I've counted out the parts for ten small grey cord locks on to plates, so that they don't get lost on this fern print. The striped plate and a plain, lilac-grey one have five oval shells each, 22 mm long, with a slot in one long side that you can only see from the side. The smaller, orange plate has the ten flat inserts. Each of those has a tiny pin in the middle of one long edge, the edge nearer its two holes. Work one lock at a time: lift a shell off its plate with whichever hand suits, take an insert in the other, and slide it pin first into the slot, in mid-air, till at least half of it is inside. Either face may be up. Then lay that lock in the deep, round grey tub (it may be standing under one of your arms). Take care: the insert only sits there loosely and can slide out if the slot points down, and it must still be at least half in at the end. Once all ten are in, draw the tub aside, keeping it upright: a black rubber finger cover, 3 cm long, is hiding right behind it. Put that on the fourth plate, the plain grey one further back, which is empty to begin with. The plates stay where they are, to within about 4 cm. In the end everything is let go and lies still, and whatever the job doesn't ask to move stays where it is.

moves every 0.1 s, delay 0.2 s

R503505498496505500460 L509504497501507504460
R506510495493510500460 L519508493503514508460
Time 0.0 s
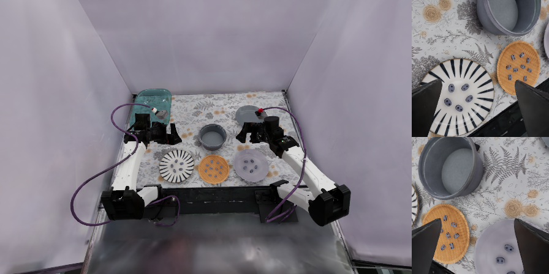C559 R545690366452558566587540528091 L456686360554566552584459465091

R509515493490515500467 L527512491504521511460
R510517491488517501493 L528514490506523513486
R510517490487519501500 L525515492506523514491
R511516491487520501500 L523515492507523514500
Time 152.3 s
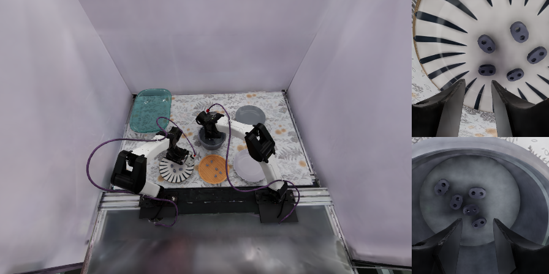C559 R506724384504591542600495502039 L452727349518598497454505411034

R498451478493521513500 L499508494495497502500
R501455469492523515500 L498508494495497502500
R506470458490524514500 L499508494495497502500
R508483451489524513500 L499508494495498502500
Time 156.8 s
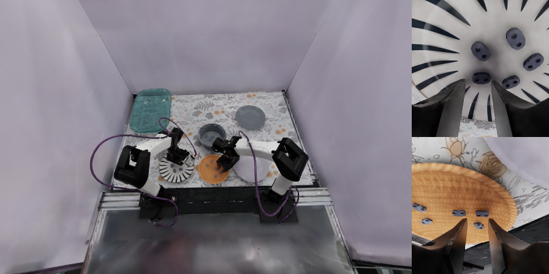C559 R517729332497600502566503425027 L452730348516598490456498410034

R502505499499501499500 L502496500502501499500
R502504500 L501498500
R502505500499501498500 L501499500
R502505500 L501499500501501500500
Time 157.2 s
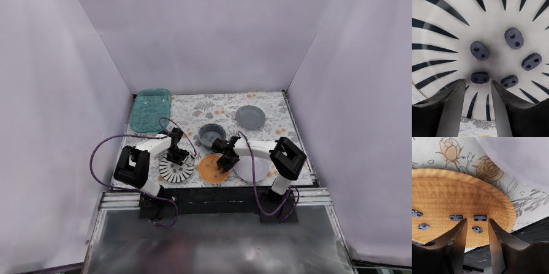C559 R518730332499600500565501424027 L452730347516598490457498410034

R502505500 L501500500
R501503500499500499500
R501503501 L501500500
R501503501
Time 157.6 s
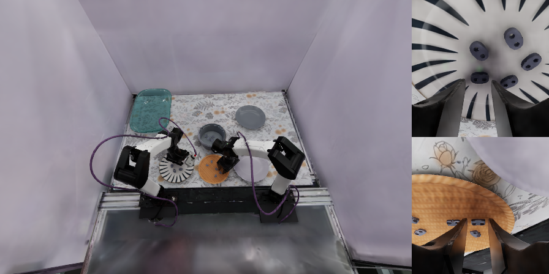C559 R518731332500600499565499424027 L452730347516598490457498410034

hold
hold
hold
hold
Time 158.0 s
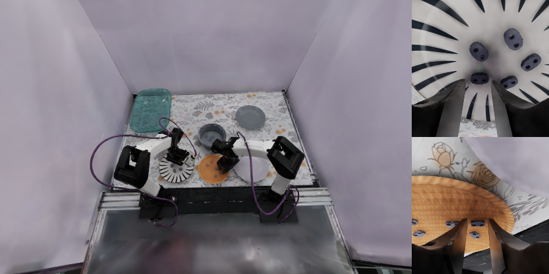C559 R518732332501600499565498424027 L452730347516598490457498410034

hold
hold
hold
hold
hold
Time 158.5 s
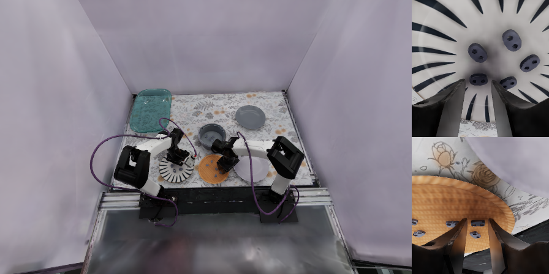C559 R518732332501600499565498424027 L452731347516598490457498410034

hold
hold
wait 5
R500500500500500499474 L499500500500500500466
R500500500500500499474 L500500500500500500467
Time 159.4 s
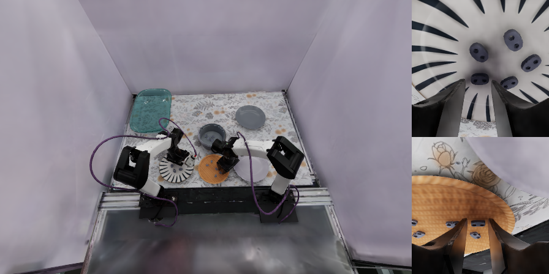C559 R518732331501600498565498424027 L452730347516598491456499410034

R500500501501500499484 L499500500500500500480
R500500502501501500487 L500500500500500500480
R500491504506496502486 L503492500498498496480
R499482505510491505486 L507483500497497491490
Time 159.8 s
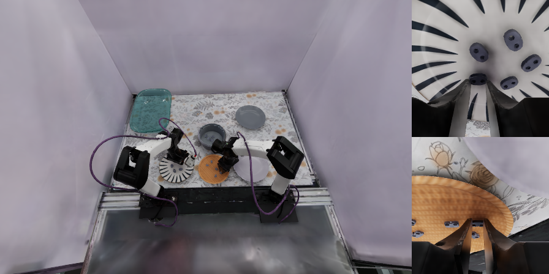C559 R519732331501600498565498424015 L452730347516598491456499410021

R499476507515486507490 L512477500495495487490
R498471508518482510490 L516472501494494483490
R495468509520480512490 L520473500493494481490
R493470510521479513490 L522476497492494480490
R493472511521479513490 L525478496492494479490
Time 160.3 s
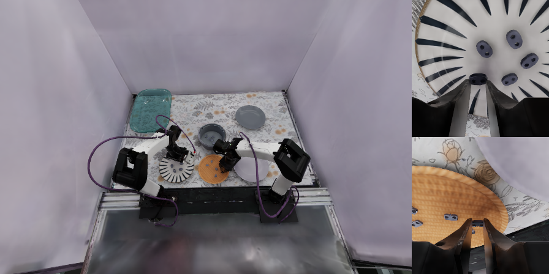C559 R520728332497600507573507432015 L454725348526596490460501408021

R491472512522478513490 L526477497492494479490
R490471513522478514490 L527477498492493478490
R489470514522478514490 L528476499492492478490
R489469515522478514490 L529477499492491478490
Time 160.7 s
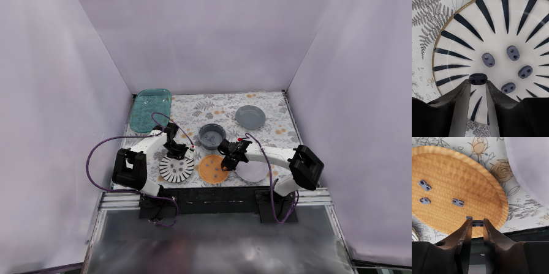C559 R520723334485597521583524450015 L459721347541590486465501406021

R488469516523478515490 L529477499491491478490
R488468516523478515490 L529477501491491478490
R489467516523479516490 L529476502492491477490
R487465516522478517490 L530476502491491477490
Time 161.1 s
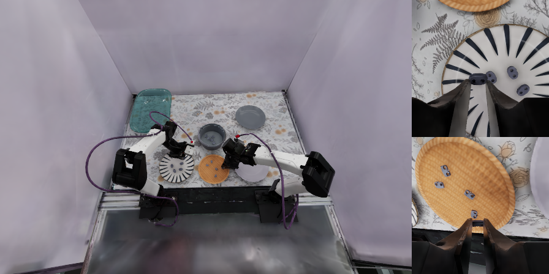C559 R519718335470590531589538474015 L466717346556581484471501404021

R486465515522478517490 L530477503491491477490
R485464515522477517490 L530477504492490476490
R485463514523476517490 L530477505492490476490
R484461513523476518490 L529478504492490476490
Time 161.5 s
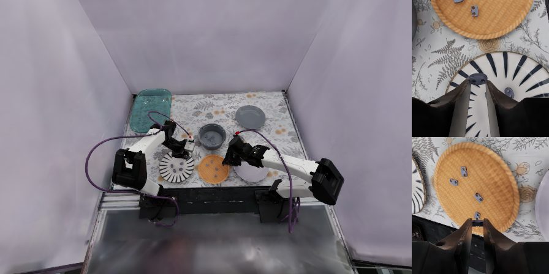C559 R519713339456581538587549497015 L472712346570569483477499403021

R485460513524476518490 L529478503491491476490
R484459511524475519490 L529477503492491476490
R484458511525475519490 L529476503492492476490
R485457510525474519490 L530475503492492476490
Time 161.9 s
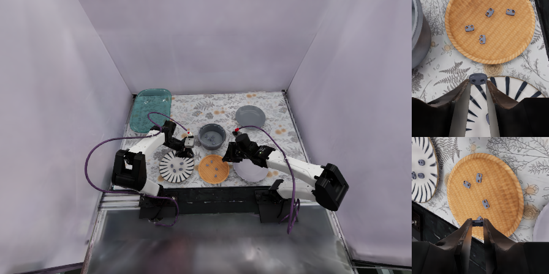C559 R518708342441570540580556521015 L479709346582555486486496401021

R485456509526474519490 L530473504493493476490
R486455508526474519490 L530473504493493475490
R486455507527473519490 L530471505494494475490
R486454506527473519490 L529470506494494475490
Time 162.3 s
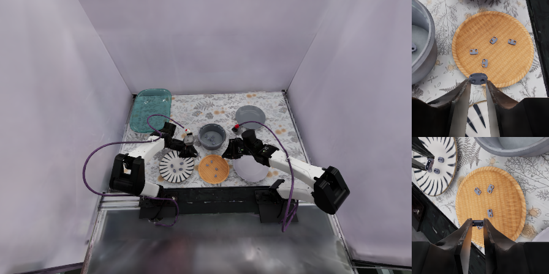C559 R517703346427557537568559544015 L485706346591540492495491401021

R487456505527473518490 L529466508495495475490
R488458504527473518490 L528464509497496476490
R488457504527473518490 L528462508498496475490
R488455504528473518490 L527464507497496476490
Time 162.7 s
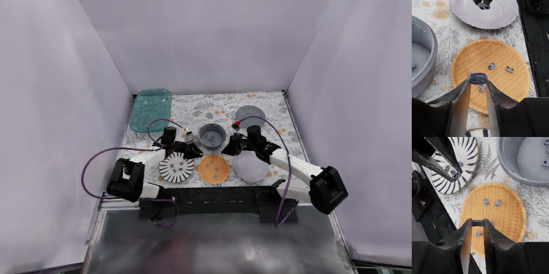C559 R516698348415544530552558563015 L491704346597524497501484401021

R489453504528472518490 L526467505496495476490
R488449504530472518490 L524467505497495478490
R488445506531473519490 L522466506499494480490
R488446505530475518490 L518467507502494484490
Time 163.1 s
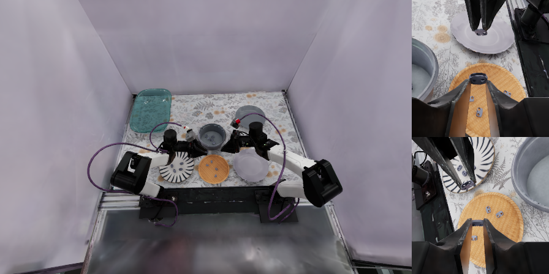C559 R514694351406530515530552580015 L498699348600507500502477403021

R488450504527478516490 L512470507503494488490
R491457502522483513490 L506478507503495492490
R491465500518488511490 L505485508502496495490
R491472499514492508490 L505488507502497496490
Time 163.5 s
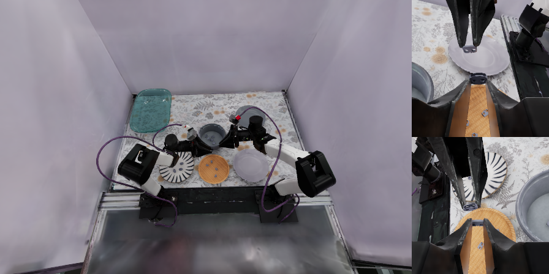C559 R510687353401517501508541591015 L504693347600495503501476403021

R491475499512494507490 L506489507502497497490
R490479498511495506490 L506488508503497497490
R490480498510495506490 L506487509503497497490
R489482497510495506490 L507486510503497497490
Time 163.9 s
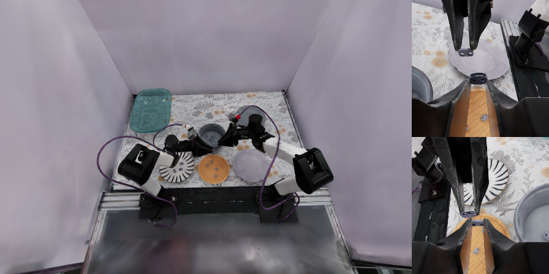C559 R509686354401514498503536593015 L505692347600494504502475403021

R491483497509496505490 L506486510503498497490
R493482498509497505490 L505486510503498497490
R495481498508497505490 L504488509503497497490
R496481498508498505490 L503489509502497498490
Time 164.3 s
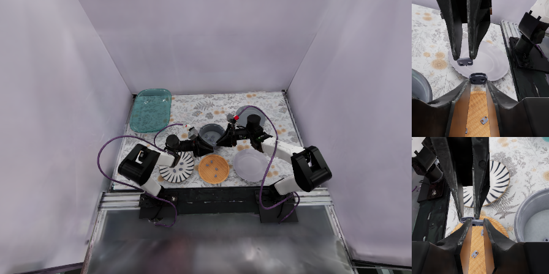C559 R507686354401513496501534594015 L506691348600493504502475403021

R496482498507498505490 L503489508502498498490
R496483498507498504490 L503489508503498498490
R497484498506498504490 L502490507503498498490
R498487498504498503490 L501494505502498498490
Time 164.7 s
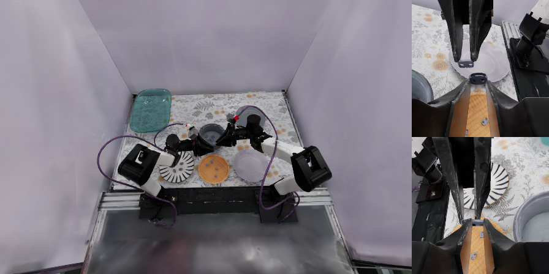C559 R507685354401512496500532595015 L506690348600493504502475403021

R500488498503498502490 L500496502
R500490498502498502490 L501497501
R500492498 L500498500
R500495499 L500498500
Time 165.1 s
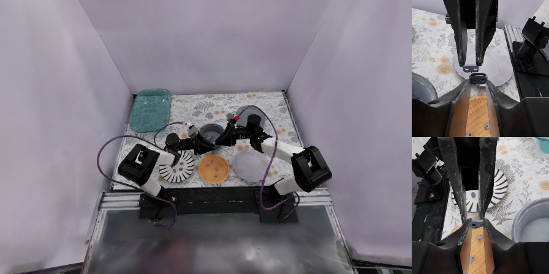C559 R506683354401510496499528596015 L506689350599492506504476403021

R500498500
hold
hold
hold
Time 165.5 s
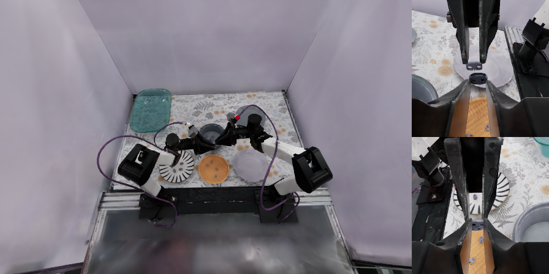C559 R506682353401509494497527596015 L506688350599491506504478403021

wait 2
R501500499
R501499498
R501500498
R500501498
R500502498
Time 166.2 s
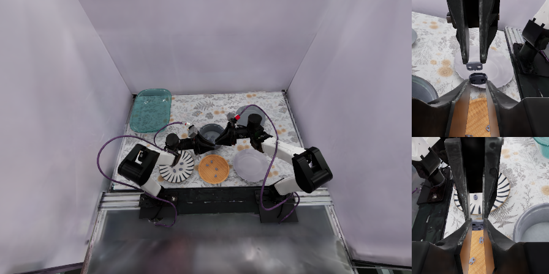C559 R506681353401508494497527596015 L506688350599491506504478402021

R500503498
R500503498
R500503498
R500503498
R500503498
R500503498
R500504499
R501504500
R501505500
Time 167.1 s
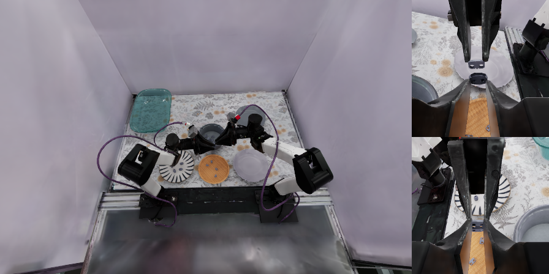C559 R506680353400508494496526596015 L506688350599491506504478403021

R501505500
R501505500
R501504499
R501504499
R501502500
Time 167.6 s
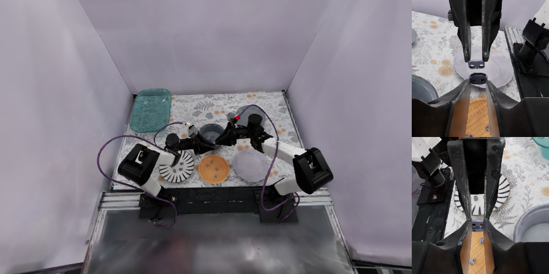C559 R506681353400508494497527596015 L507688350599491506504478403021

R500501500
hold
hold
R500502500
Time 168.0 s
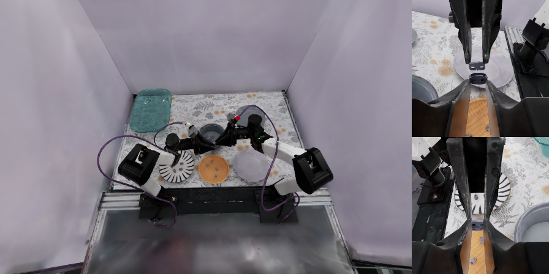C559 R506682352401509495497527596015 L507688350599491506504478403021

R499504499
R499506498
R498507498
R498506498
R498505499
R498504499
R498504499
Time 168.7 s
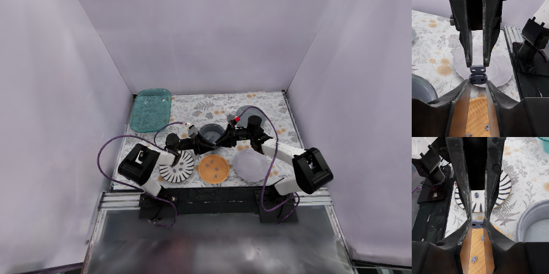C559 R506683352401509495498528596015 L507689350599491506504477403021

R498504499
R498504499
R497504499
R497504499
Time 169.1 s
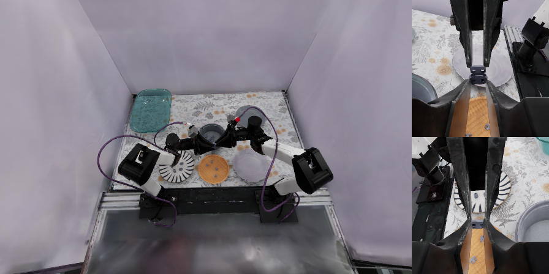C559 R506683352400509495498527596015 L507689350599491506504477403021

R497504499
R498504500
R499504501 L500498501
L500498501
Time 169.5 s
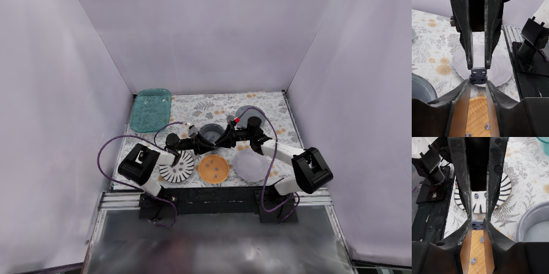C559 R506684351401508495497527596015 L507689350599491506503477403021

L500498500
L501498500
hold
hold
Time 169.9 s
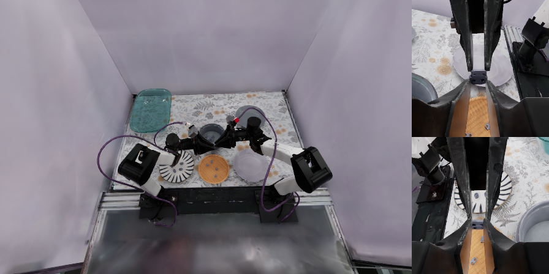C559 R505684351401508495497527596015 L506689350599491506504477403021

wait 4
R500501500500499500514
R500500500500499500513
R501500500500499500512
R503496500
R512496498505497496500 L495513506495498507490
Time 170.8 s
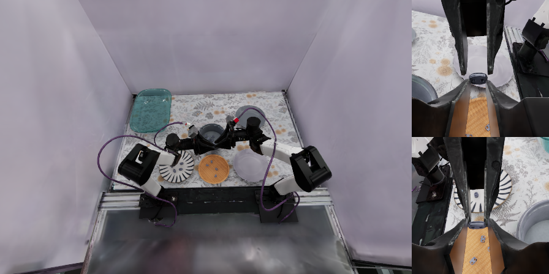C559 R505685351401509495497528596026 L507688350599491506504478403021

R521497497508494491500 L490526511491497514490
R520502492512490486500 L485531520490493519490
R516502490516487483500 L481532528491488521490
R510511485517486481500 L483526534493485522490
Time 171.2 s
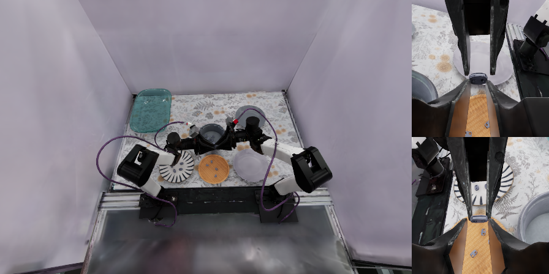C559 R507688351401515492497527596027 L506690351600496507506475403021

R508520481515486479500 L486521538495484522490
R506525481514486478500 L492516540496484523490
R504526484515486477500 L494515540497485523490
R504524487516487477500 L496518538496485524490
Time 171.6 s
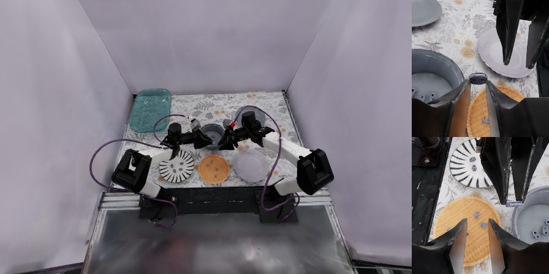C559 R509690348407533485489513598027 L504692362597512521523475406021

R503522488517487478500 L498523535495486524490
R503520490517487478500 L501533533494486524490
R502518493517488478500 L501537531493486524490
R502517495517488478500 L500541530494485524490
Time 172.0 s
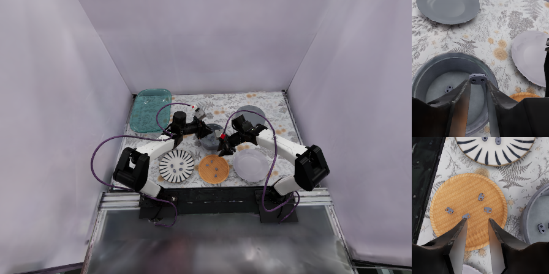C559 R509697344417552479478505598027 L504689375590526535540482410021

R502516495517488479500 L499540529494485524490
R502516496517488479500 L498543525495485523490
R502516497517489479500 L497545521495485523490
R501515498517489479500 L504545514496489519490
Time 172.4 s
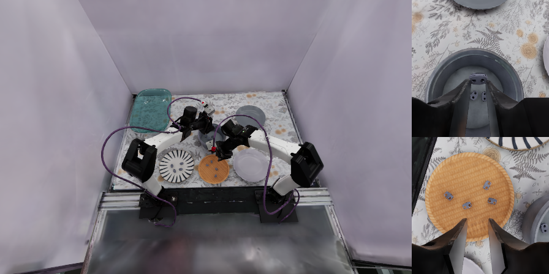C559 R508706339435573478464496593027 L507697387575546547557489419021

R501514500517489479500 L512542510498493515490
R501513501517489480500 L512541506498497510490
R502513501517489480500 L509541504498498508490
R502512501517488479500 L504539504498499505490
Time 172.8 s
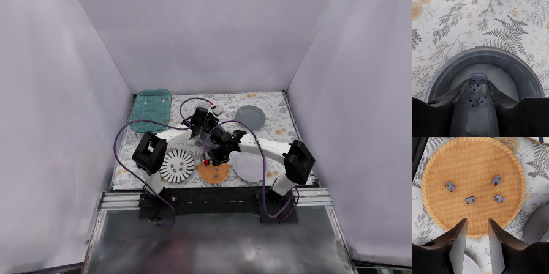C559 R507712336452586482452492588027 L510707391562558553566497425021

R501512501517488479500 L504535504499500503490
R502505505513492485500 L502523503
R503505505513492485500 L502519501499501501490
R503504505513492485500 L500518499
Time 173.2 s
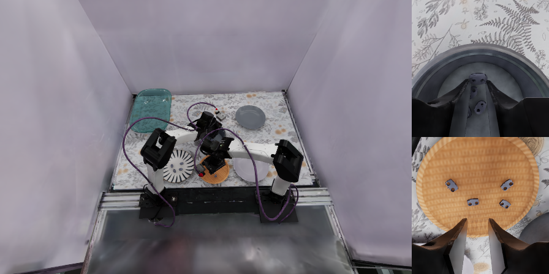C559 R506720333475597492438491578027 L513720392557564552567500426021

R501502505511493488500 L500518498
R501504502507494490500 L499519497
R503502505503498493500 L498517495497501501490
R501501505502499494500 L497516495497501501490
